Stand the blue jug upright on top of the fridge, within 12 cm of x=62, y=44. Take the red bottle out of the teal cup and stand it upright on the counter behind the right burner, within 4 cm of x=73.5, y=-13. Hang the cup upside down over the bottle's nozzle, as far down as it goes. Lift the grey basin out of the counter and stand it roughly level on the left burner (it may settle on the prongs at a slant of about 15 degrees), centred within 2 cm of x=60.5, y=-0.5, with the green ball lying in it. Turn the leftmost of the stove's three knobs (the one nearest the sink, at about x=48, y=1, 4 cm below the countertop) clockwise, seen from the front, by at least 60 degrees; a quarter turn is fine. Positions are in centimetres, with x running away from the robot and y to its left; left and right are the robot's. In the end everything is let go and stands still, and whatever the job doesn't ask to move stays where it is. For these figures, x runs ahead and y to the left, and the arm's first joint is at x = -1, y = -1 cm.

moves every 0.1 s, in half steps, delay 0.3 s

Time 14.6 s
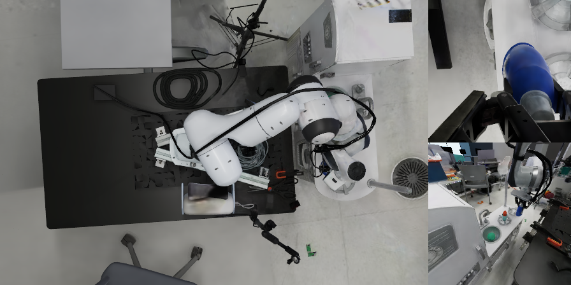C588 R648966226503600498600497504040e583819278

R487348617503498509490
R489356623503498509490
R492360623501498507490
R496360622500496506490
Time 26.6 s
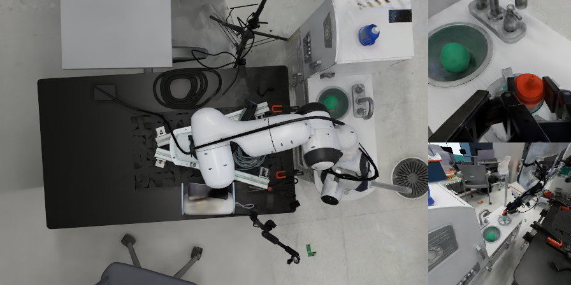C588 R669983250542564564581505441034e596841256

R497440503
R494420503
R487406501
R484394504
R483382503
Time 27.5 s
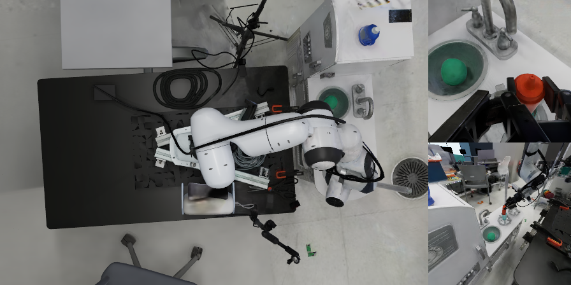C588 R673968249545563563580504440033e594831257

R602516396494556503490
R611542396493554501490
R615562403494550500490
R590586431497536500490
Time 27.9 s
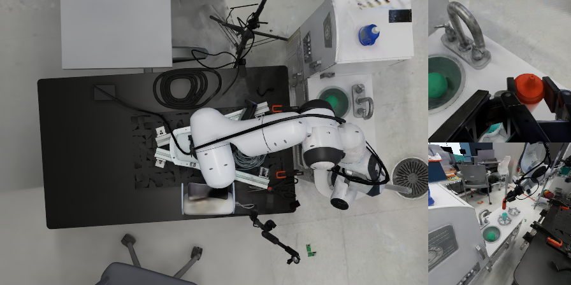C588 R683961238557566550565502424033e593827256

R565602455497524500490
R540608478499512501490
R526606489
R520584494
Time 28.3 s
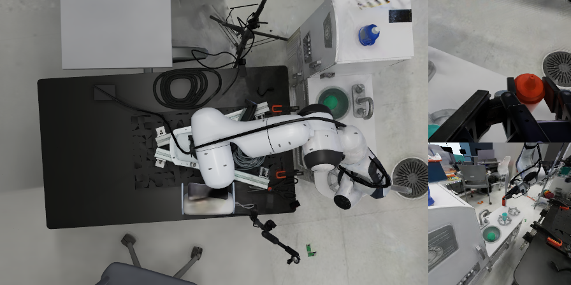C588 R696970225566567534546500411033e595838254

R517562497
R517536497
R517516500
R516504499
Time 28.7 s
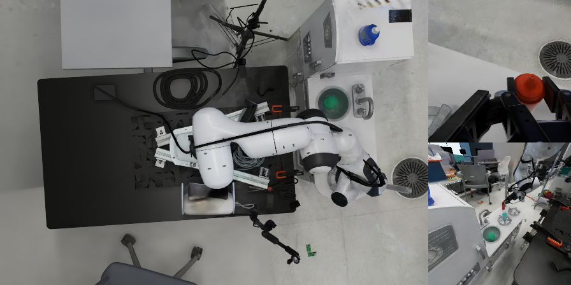C588 R698985224566568532543501410033e596852251

R513498501
R508498500
R506500500e500500486
R506502500e500500486
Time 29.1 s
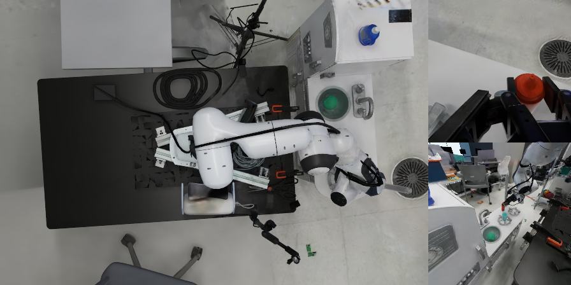C588 R699986224566568532543501410033e596855250

R503502500
R500500500499496499529
R499502501496494499529
R497502503496494499529
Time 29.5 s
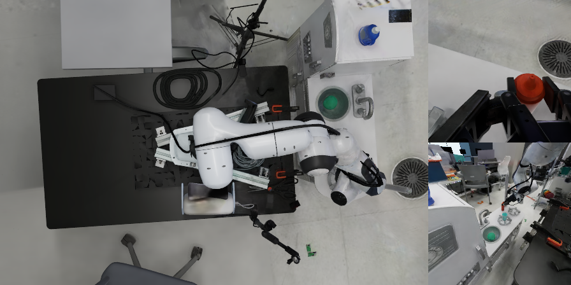C588 R700987224567567532541502409033e596855250

R497502503497494500520
R497502503497496500511
hold
hold
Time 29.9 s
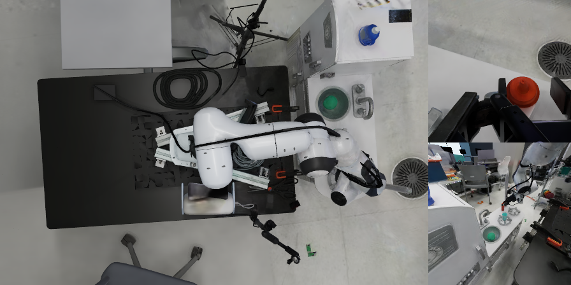C588 R700987224567567532543501410061e596856249

hold
hold
hold
R483482491
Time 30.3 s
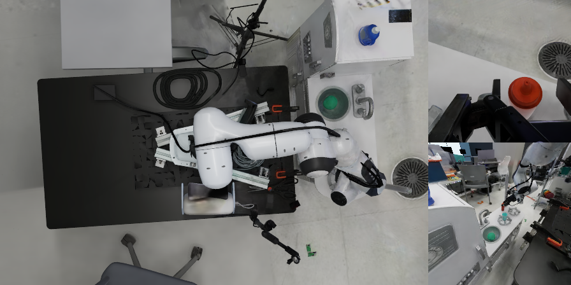C588 R700987224567567532544500410063e596855249

R468466484
R445448478
R428428476504498499500
R397442512514478489506
R370464544523460480506
R348494571530446473500
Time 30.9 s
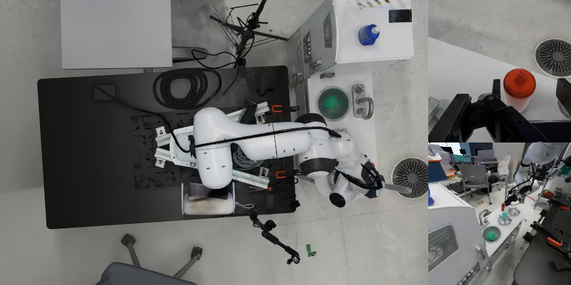C588 R696985220566568531544498410063e596852248

R341516584531440469500
R359520583530444470500
R382522574527450473500
R416518557521460479500
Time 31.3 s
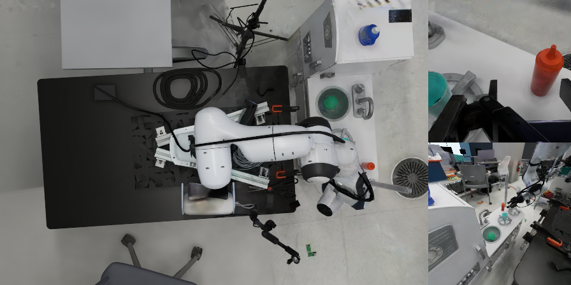C588 R678984228563557554564502423069e596848243

R440512545517468483500
R469504528511480489500
R486498514507488493500
R494492506504494496500
